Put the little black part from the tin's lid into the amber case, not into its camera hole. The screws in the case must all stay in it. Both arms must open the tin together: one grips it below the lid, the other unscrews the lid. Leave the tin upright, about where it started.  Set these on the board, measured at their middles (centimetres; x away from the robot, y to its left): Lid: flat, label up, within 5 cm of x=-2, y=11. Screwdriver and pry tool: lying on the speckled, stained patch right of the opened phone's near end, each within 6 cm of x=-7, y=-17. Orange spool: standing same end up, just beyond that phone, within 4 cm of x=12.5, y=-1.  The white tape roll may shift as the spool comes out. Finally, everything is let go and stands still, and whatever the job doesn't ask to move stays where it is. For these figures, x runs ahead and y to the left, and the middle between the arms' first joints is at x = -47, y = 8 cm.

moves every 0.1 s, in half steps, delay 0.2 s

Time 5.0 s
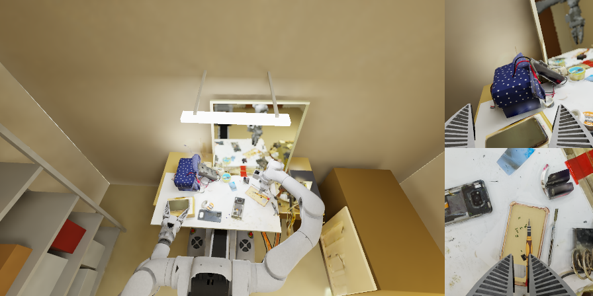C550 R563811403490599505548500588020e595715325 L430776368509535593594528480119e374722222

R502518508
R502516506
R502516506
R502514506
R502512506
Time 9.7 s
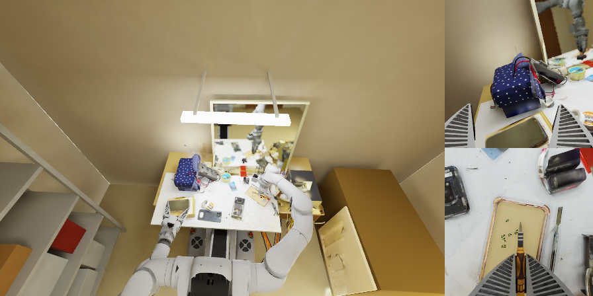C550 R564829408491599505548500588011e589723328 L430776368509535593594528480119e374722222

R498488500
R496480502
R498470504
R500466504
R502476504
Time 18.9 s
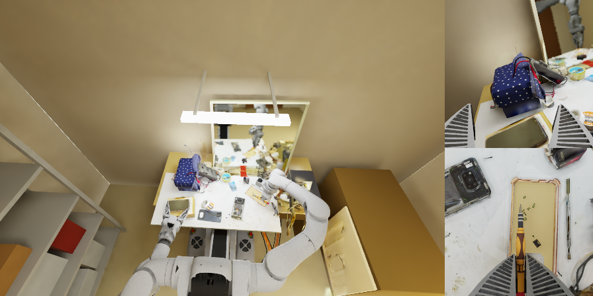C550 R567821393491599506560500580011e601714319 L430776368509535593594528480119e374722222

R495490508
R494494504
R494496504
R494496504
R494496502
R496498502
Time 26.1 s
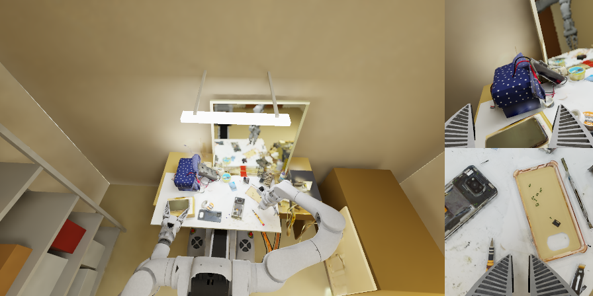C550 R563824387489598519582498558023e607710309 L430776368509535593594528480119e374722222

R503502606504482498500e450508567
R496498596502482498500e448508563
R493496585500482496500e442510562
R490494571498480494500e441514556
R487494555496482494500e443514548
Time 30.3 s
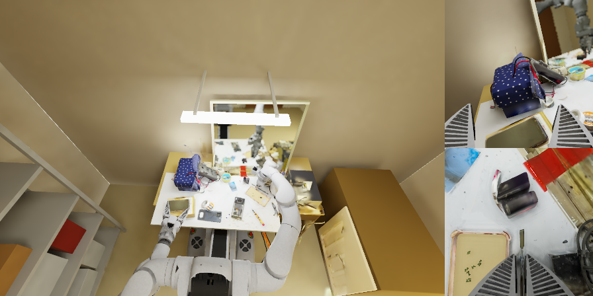C550 R562830423489599511561498580007e575723337 L430776368509535593594528480119e374722222

R504494500500500500495
R507504490e492502502
R506504496e488500505
R498500500500502500507e490500505
Re504488502
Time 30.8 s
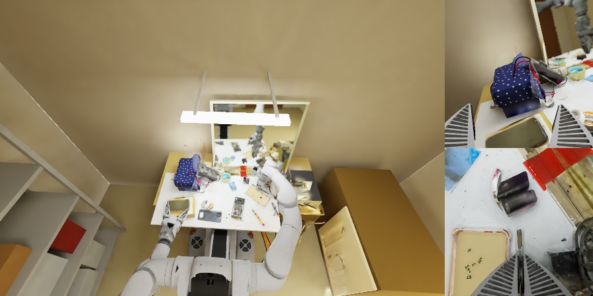C550 R563830424490599511561497579005e576723336 L430776368509535593594528480119e374722222

Re504488502
R500488508
R500494502
R502490498
R500484498
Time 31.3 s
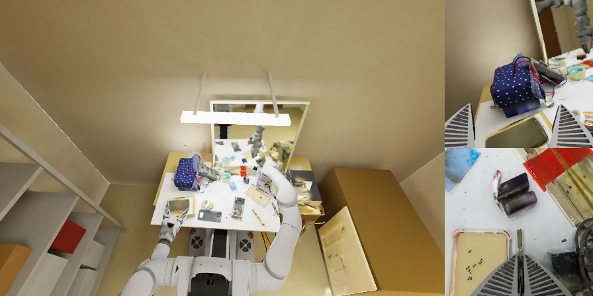C550 R563829424489599511561497579005e576721337 L430776368509535593594528480119e374722222

R502476496
R500472492
R500474492
R498474492
R498474492
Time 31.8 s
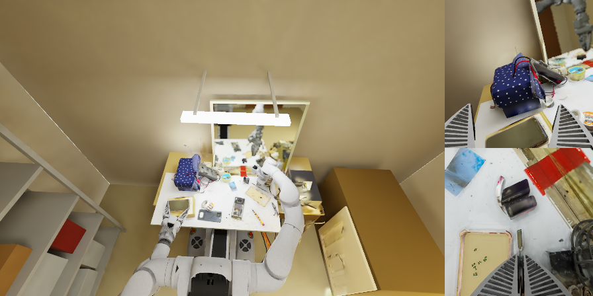C550 R562824423490599512561497579005e579718336 L430776368509535593594528480119e374722222

R497474490
R499478490
R500484492
R502494494
R502500494
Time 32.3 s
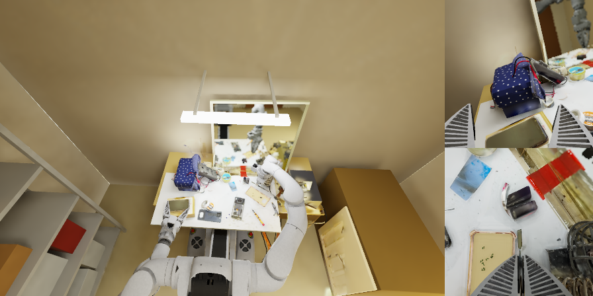C550 R561817422490599512561497579005e581714336 L430776368509535593594528480119e374722222

R502502492
R502502492
R502504494
R502502496
hold
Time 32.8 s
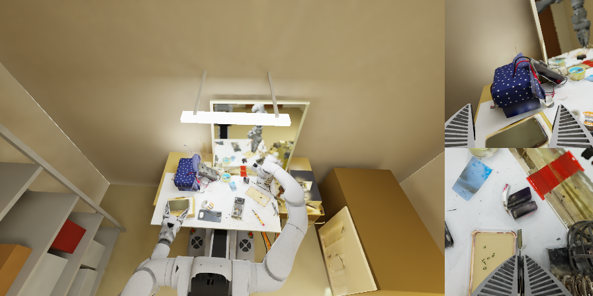C550 R561817422490599511561497579005e582713335 L430776368509535593594528480119e374722222

hold
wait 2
R498502500e504500498
R492502500504500502500e508498496
R486504503506502502500e513496491
R482506499506504504500e517494491
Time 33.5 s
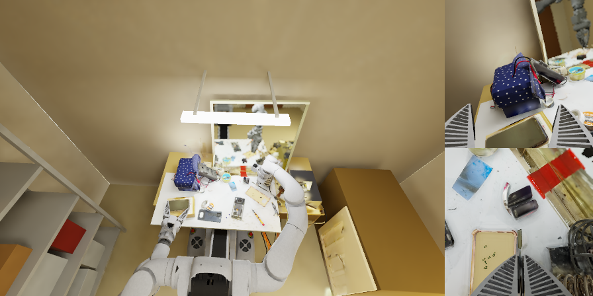C550 R560818422489599512561497579005e583713335 L430776368509535593594528480119e374722222

R476506497506506506500e521494487
R473506492508508507500e527492482
R473508486508510505500e531490478
R472506476508512505500e533490476
R472506466506512506500e534490474
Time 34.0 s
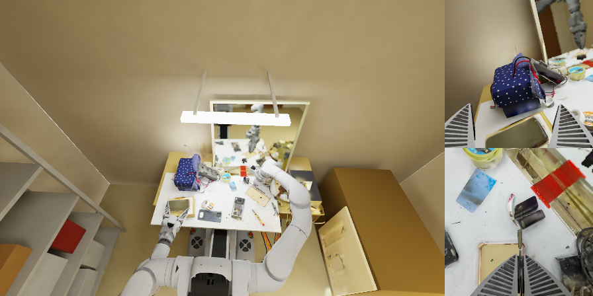C550 R554820421486597520567495574005e588711331 L430776368509535593594528480119e374722222

R477506453502514504500e534492472
R478506443500516504500e532492470
R480506431500516502500e534492468
R485504423498514500500e534492466
R489500415496514498500e530492466
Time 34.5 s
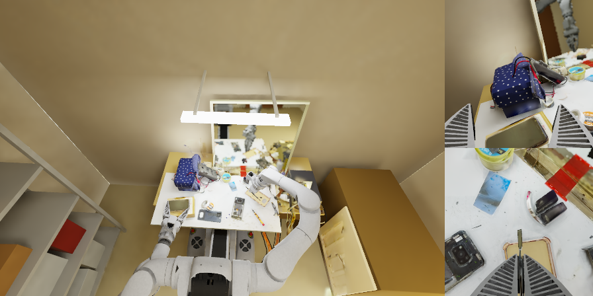C550 R546822406486596524577495564005e597709324 L430776368509535593594528480119e374722222

R492498410494514496500e528494468
R494496408492512496500e524496468
R498496408490510497500e522496471
R501496414492508496500e520496473
R501494424494504494500e516498475
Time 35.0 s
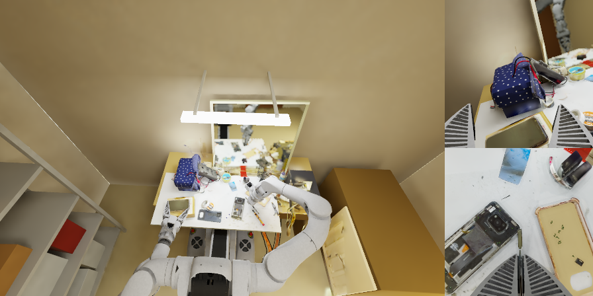C550 R544822384491598519583497555005e603708317 L430776368509535593594528480119e374722222

R498492438494504496500e513500481
R499492454494502498500e509500487
R500494474e505498492
R501498490e502500496
R500500500
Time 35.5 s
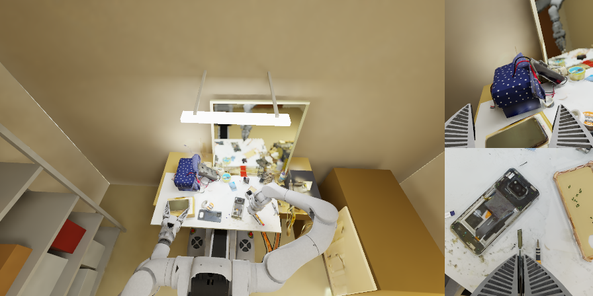C550 R544821370494599514585497553005e606708313 L430776368509535593594528480119e374722222

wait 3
R498506502
R498512502
R500520504502502498500
R500528504
R500528502
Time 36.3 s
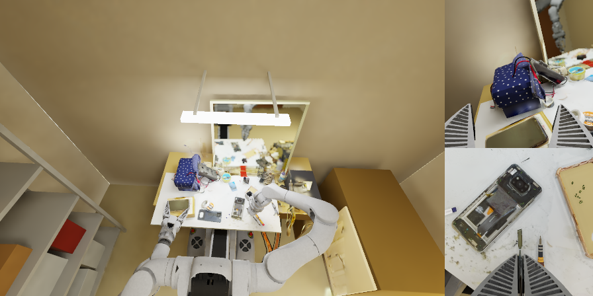C550 R544822370494599515585497553005e606708312 L430776368509535593594528480119e374722222

R502528502
R502528502
R500520500
R500512500
R502510502
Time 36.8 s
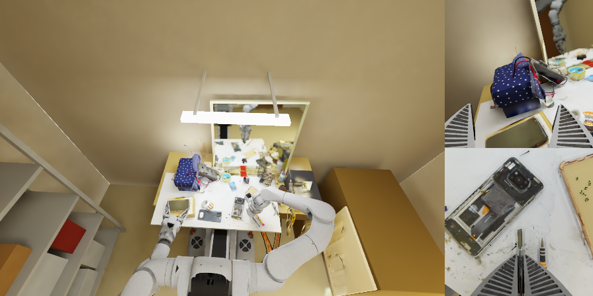C550 R544828370495599515585497553005e605710313 L430776368509535593594528480119e374722222

R502510502
R500506502
R500504502500500500514
R502504502500500500510
R502504502500500500505
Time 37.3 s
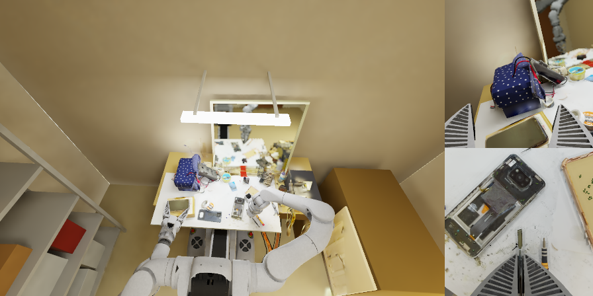C550 R544829370495599515585497553009e605711313 L430776368509535593594528480119e374722222

R502504502
hold
hold
R500498502
R500494500
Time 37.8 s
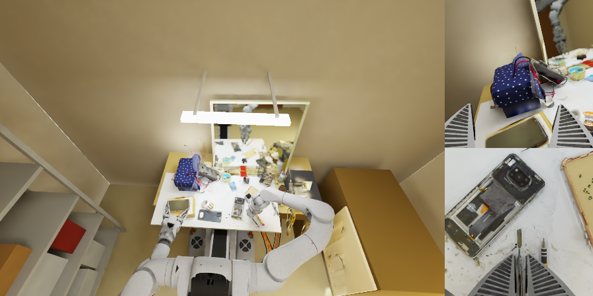C550 R544829370495599515585496553015e605711313 L430776368509535593594528480119e374722222

R500482500
R500472500
R498478500
R498476500500500500512
R498470498500500500512
R498468500500500500507
R498472500500500500505
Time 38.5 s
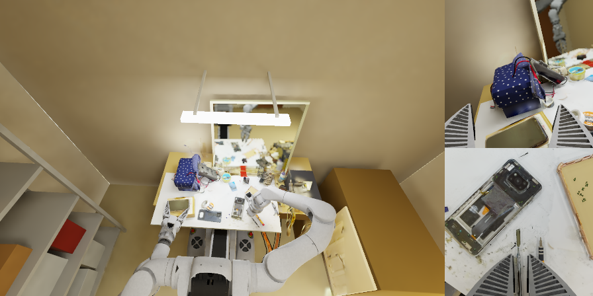C550 R544824370495599515585496552024e605709313 L430776368509535593594528480119e374722222

R498478500
R498486500
R498492500
R498494498
R498494498
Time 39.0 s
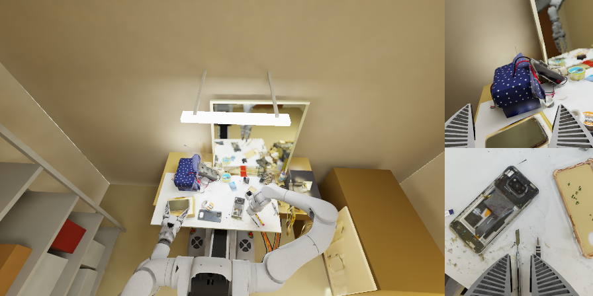C550 R544821370496599515585496552028e606707313 L430776368509535593594528480119e374722222

R498494498
R498494498
R498496498
hold
hold
hold
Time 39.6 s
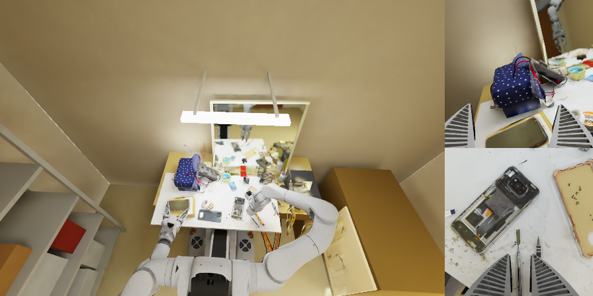C550 R544820370495599515585496552028e605707314 L430776368509535593594528480119e374722222

hold
R498500506e498500502
R494502526502506500500e489498517
R485508553502514502500e476498536
R475510580504520502500e459498555
R464512600506524500500e444498568
R453510619508528500500e429500577
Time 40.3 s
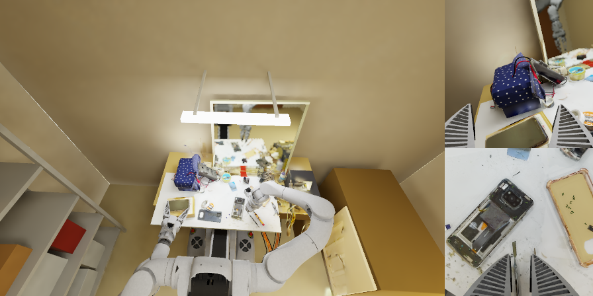C550 R540821383496598517590496543028e598706321 L430776368509535593594528480119e374722222

R442506632510530501500e417502577
R430498637514530501500e406504572
R420490635516532503500e400508566
R414486628516532505500e397510554
R413480616516528505500e399512544
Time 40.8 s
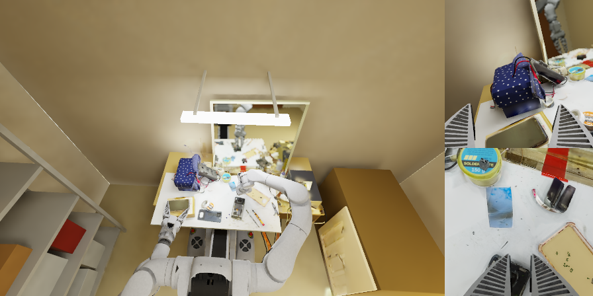C550 R524819416500596528599495515028e579707337 L430776368509535593594528480119e374722222

R416478597514524505500e406512534
R424478575512522507500e419510523
R439482554510516505500e441508514
R464492530506510502500e462506506
R485500511e484504503
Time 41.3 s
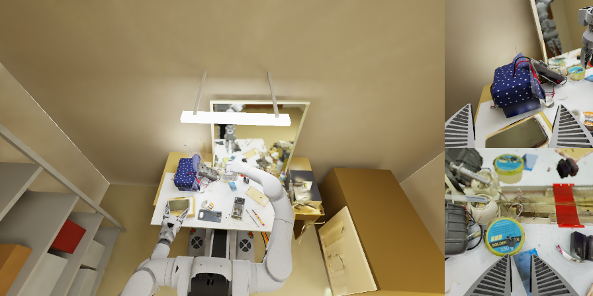C550 R507813435501593537600500497028e562708344 L430776368509535593594528480119e374722222

R498504504
R504506502
R504506502
R504506500
R504506500
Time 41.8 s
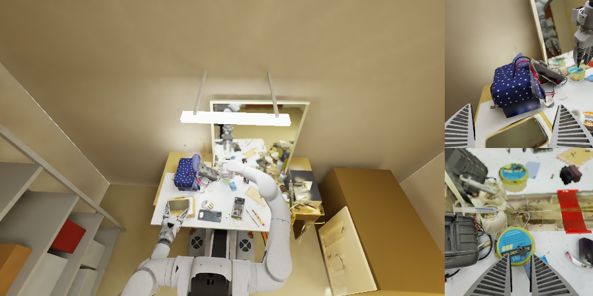C550 R505813437502592538600500495028e557709345 L430776368509535593594528480119e374722222

R502504500
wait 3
R500504506
R501508510
R501514514
R501518518
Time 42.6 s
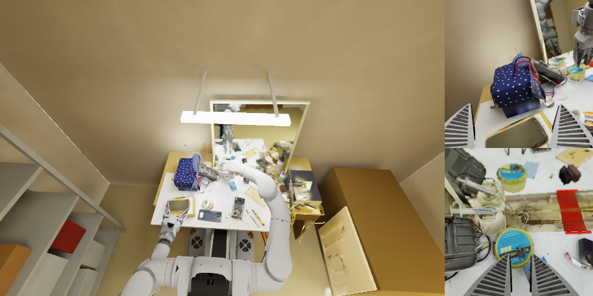C550 R505814438502592538600501494028e556710345 L430776368509535593594528480119e374722222

R503518516
R503518512
R503516510
R500514504
R500512500
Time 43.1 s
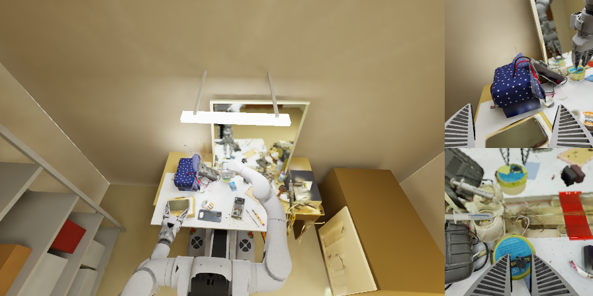C550 R505818442502592538600501494028e551714345 L430776368509535593594528480119e374722222

R502508500
R502506500e508502500
R502504500e508500500
R502504500e508502500
R502504498e510502499
